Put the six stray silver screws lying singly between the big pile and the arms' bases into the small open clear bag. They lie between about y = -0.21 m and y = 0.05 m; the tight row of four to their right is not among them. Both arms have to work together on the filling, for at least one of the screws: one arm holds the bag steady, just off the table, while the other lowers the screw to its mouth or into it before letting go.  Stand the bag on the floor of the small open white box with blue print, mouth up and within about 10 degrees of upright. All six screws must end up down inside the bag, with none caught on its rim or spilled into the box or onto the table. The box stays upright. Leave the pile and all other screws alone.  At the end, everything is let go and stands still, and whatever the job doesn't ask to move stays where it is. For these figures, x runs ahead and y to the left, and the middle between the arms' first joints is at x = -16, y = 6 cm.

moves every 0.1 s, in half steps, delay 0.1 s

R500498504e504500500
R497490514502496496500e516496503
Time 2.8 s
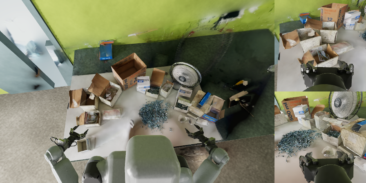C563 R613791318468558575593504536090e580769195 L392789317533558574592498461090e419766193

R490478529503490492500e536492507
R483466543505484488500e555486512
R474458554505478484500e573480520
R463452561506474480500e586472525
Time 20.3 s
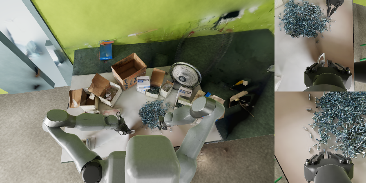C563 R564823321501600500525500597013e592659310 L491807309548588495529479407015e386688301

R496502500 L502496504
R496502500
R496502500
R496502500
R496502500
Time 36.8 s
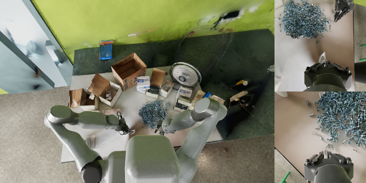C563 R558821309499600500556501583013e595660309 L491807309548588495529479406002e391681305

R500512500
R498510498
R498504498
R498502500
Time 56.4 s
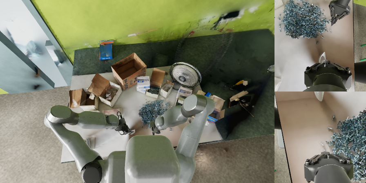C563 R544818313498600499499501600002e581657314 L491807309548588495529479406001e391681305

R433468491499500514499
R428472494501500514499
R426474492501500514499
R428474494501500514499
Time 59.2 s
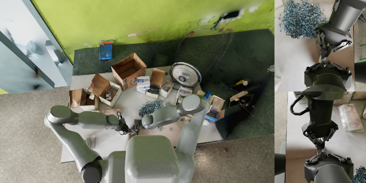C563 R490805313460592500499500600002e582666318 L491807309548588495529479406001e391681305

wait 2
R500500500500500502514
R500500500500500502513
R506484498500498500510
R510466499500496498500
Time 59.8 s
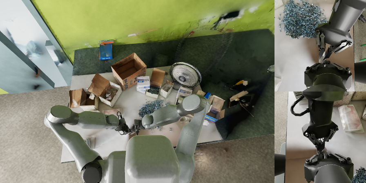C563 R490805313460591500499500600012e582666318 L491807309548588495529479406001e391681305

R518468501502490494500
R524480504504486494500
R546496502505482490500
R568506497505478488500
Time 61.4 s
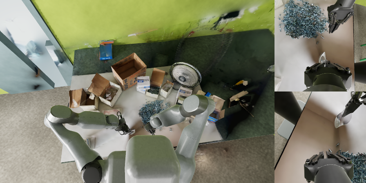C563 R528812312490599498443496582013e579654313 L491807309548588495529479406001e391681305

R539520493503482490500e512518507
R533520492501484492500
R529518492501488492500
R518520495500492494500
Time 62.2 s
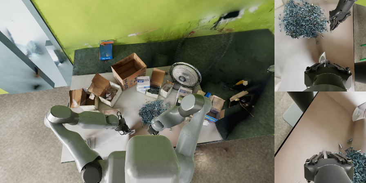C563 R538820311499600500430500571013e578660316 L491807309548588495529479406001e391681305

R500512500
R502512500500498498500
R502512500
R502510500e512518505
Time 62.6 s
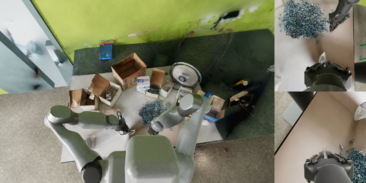C563 R538822310500600500430500571013e578662318 L491807309548588495529479406001e391681305

R502506502e514514501
hold
hold
hold
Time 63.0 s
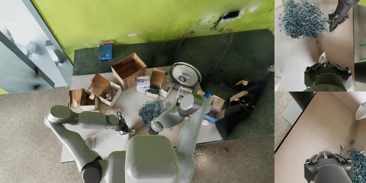C563 R538823311500600500429500571013e579664318 L491807309548588495529479406001e391681305

R500504500500498500486
R500504500500498500486
R500504498500500500493
hold
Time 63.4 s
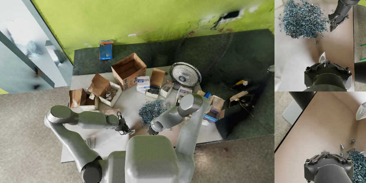C563 R538823311500600500429500570002e579664318 L491807309548588495529479406001e391681305

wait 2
R496474500498500502498
R490446499496502504499
R463442507495508510498
R439454511493510513498
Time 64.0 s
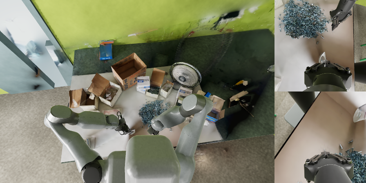C563 R536817310498600497430501571002e581660316 L491807309548588495529479406001e391681305

R451472508495506512498
R451476512495506510498
R441472506491510511498
R427468512493510513498e514506499
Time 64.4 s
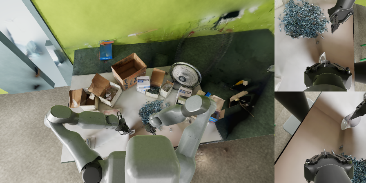C563 R526811310491599492434500576002e583658314 L491807309548588495529479406001e391681305

R451478508495506510498
R451478506493506510498
R442474504491510511498
R429470511491510515498
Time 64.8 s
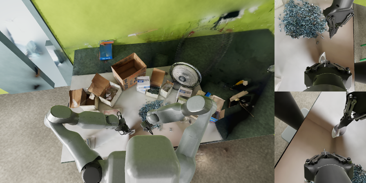C563 R515806311483598487439500579002e585659314 L491807309548588495529479406001e391681305

R454480504493506510498
R451486506495506510498
R442486504493508512498
R437486505493508512498
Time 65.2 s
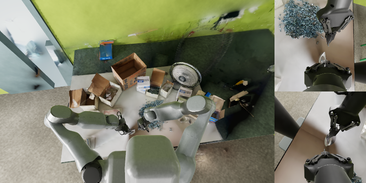C563 R504802312474595484444499583002e585661315 L491807309548588495529479406001e391681305

R456492503493504508498
R464498501496504506498
R468502502496504506498
R472504500496504506498
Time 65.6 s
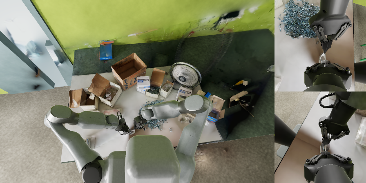C563 R495801313468593481448500585002e583664317 L491807309548588495529479406001e391681305

R482504501
R490508499
R494512500
R496512500
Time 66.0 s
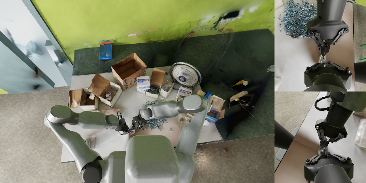C563 R492802313466592480449500586002e582667318 L491807309548588495529479406001e391681305

R498512500500500502498
R498512502e506518504
R500514500
R498510500
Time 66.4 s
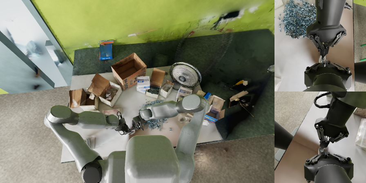C563 R491805313465592480449500586002e582669319 L491807309548588495529479406001e391681305

R498506502
R500504502
R500502502
hold
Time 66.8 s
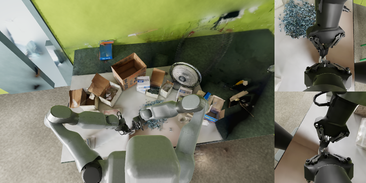C563 R491806313465592480449500586002e582670320 L491807309548588495529479406001e391681305

hold
R500500502500500500514
R500500502500500500513
R502482502500498500510
R506464504502494498500
R517468507506486496500
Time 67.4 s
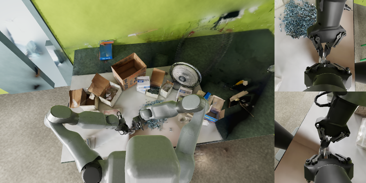C563 R492804313466592479448500586013e582669319 L491807309548588495529479406001e391681305

R528482506510478495500
R550498506513472491500
R566506507513468487500
R564516509515468487500
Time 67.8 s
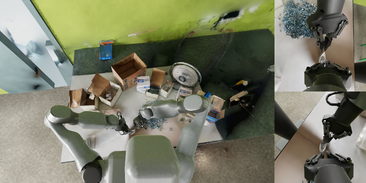C563 R499802315474595481434496575013e582663317 L491807309548588495529479406001e391681305

R556522508515468487500e490490497
R552530502513466487500e488500503
R552534502513466489500
R556538498513466487500
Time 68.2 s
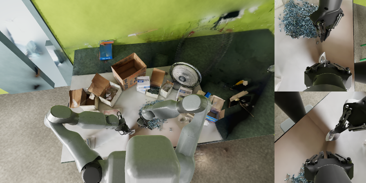C563 R510806318485598488418495557013e579661316 L491807309548588495529479406001e391681305

R556538500513468487500
R532524496507482492500e502514506
R529522494505482492500e503518508
R528524498509476491500
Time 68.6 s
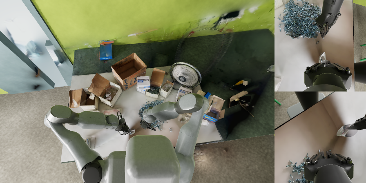C563 R518813319494600495408497539013e576661318 L491807309548588495529479406001e391681305

R524520496507480492500
R515522493502490496500e505524510
R510524495500496498500e517534511
R504524494500498498500
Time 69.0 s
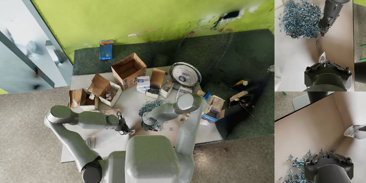C563 R522817319499600499404499528013e575664319 L491807309548588495529479406001e391681305

R502518498
R502516498500498498500e512524507
R504514500e518526505
R502512496500498500500
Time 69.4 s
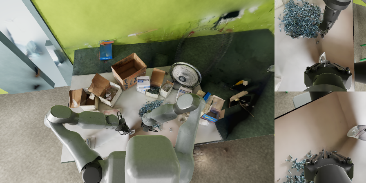C563 R523821319500600500404500526013e576669321 L491807309548588495529479406001e391681305

R502510498
R502510498
R504510498e512518503
R504506500e514516501
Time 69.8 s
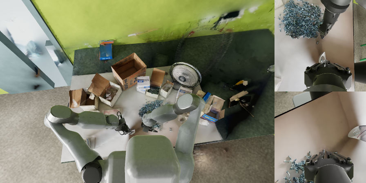C563 R523822319500600500403500525013e578671322 L491807309548588495529479406001e391681305

hold
hold
hold
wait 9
R502504498500500500486
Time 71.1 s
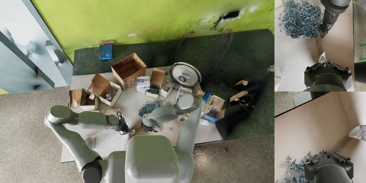C563 R523823319500600500403500525013e579673322 L491807309548588495529479406001e391681305

R502504498500500500486
R502504498500500500493
hold
hold
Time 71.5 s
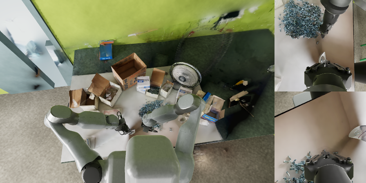C563 R523823319500600500403500525002e579673322 L491807309548588495529479406001e391681305

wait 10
R498472498498506502498
R492440497496512504498
R474438498491522507498
R462454499487530511498
R454460498485532513498
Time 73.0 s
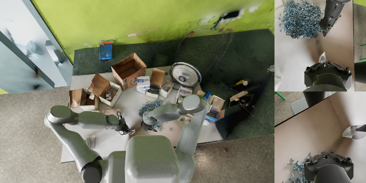C563 R520815317496600494407499537002e584669319 L491807309548588495529479406001e391681305

R448458500487534513498
R446458498487534513498
R446460494487534511498
R448466494487534511498
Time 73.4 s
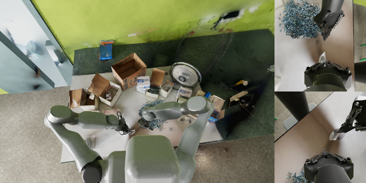C563 R510807316486598486419496559002e589670317 L491807309548588495529479406001e391681305

R448470492485532513498
R446480494485530513498
R446488496489528511498
R454492492491522507498
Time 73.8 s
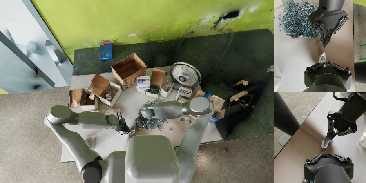C563 R500802315474595481435497576002e592674317 L491807309548588495529479406001e391681305

R465498491491518507498
R468502496491516507498
R478504494494514506498
R488508497496508502498
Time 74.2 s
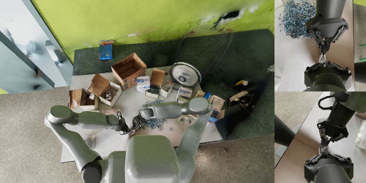C563 R493802313467592480445499584002e593678318 L491807309548588495529479406001e391681305

R494512496e492500505
R496512500498502502498e490498505
R498512498
R500510500500502500498
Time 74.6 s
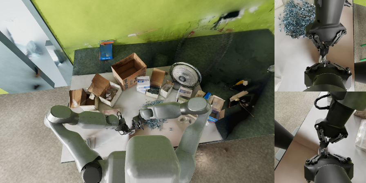C563 R491804313465591479448500585002e592680319 L491807309548588495529479406001e391681305

R498512498
R500514498500502500498
R500510498
R500504500
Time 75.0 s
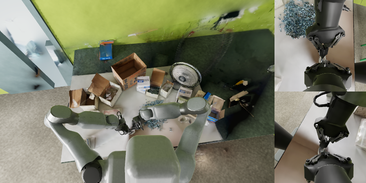C563 R491806313465591479449500586002e592681319 L491807309548588495529479406001e391681305

hold
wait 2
R502500500500500500514
R502500500500500500513
R504482502500504498510
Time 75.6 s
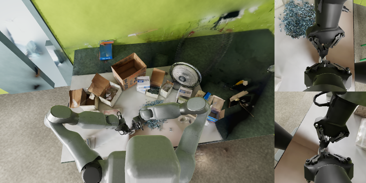C563 R491806313465591479449500586007e592681319 L491807309548588495529479406001e391681305

R506464506500510496500
R513468511503518492500
R521480512503524488500e497460490
R533492511501528486500e491456491
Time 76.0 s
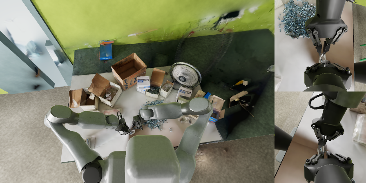C563 R493802315468593483458502591013e593678318 L492807309548588495529479406001e391681305

R545502515501530482500
R545510513501532482500
R539514511501532482500e480474500
R531522508501532484500e463472507
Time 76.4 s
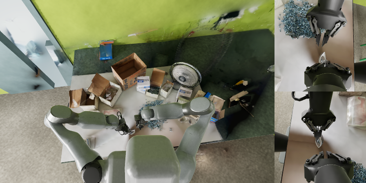C563 R502803318476597491482505598013e592673317 L492807309548588495529479406001e391681305

R535528511504532480500
R534534507502532480500
R528536502499532484500e453496516
R526536504501532484500e440488517
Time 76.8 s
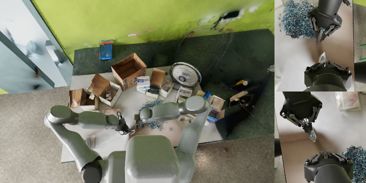C563 R509809321488599497507504600013e586671319 L491807309548588495529479406001e391681305

R527534508502530480500
R514534503501518486500
R504534500500508494500e441492512
R500530494498506498500e439482507
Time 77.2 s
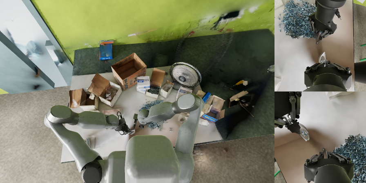C563 R512816323497600500526501597013e576671322 L491807309548588495529479406001e391681305

R508522501
R504518500500502498500
R500516498e472496504
R500514496500502498500e470494504
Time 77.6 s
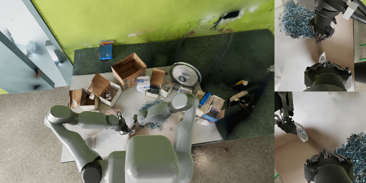C563 R513820323499600500528501596013e569670323 L491807309548588495529479406001e391681305

R504510498
R500510500500502498500
R500512498
R500510496
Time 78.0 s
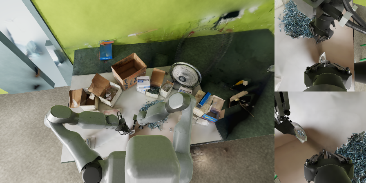C563 R513822323500600500529500596013e565670324 L491807309548588495529479406001e391681305

R500504496
hold
hold
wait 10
R498504498500502500486
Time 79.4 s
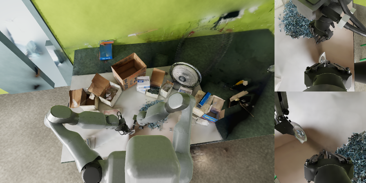C563 R514823323500600500530500595013e565671324 L491807309548588495529479406001e391681305

R498506498500502500486
R498504496498500500493
R500502496
R500502496
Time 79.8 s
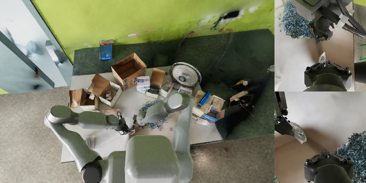C563 R513823323501600500530500595002e565671324 L491807309548588495529479406001e391681305

R500502496
R500502496
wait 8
R496466496500498504499
R494432496501496508499
R474418496507492519499
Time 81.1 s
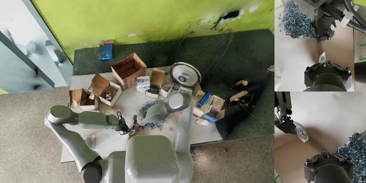C563 R513820322499600499529501596002e566669323 L491807309548588495529479406001e391681305

R457424491508488527499e545440461
R448432478506486531499e545450463
R449436480508486531499
R448456478506488527499
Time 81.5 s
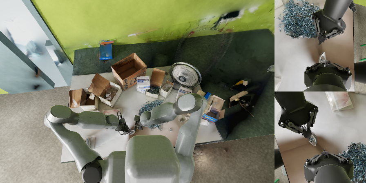C563 R504806319481598503520501598002e574659317 L491807309548588495529479406001e391681305

R450474478504490522499
R455484481503492518499
R471490486501496510499
R475498490501496510499
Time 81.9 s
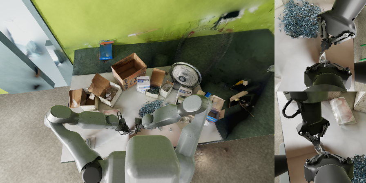C563 R496801315467594504513501599002e580659315 L491807309548588495529479406001e391681305

R475502490503494512499
R485504491502496506499
R496508494e513522507
R496510498500500502499e513524507
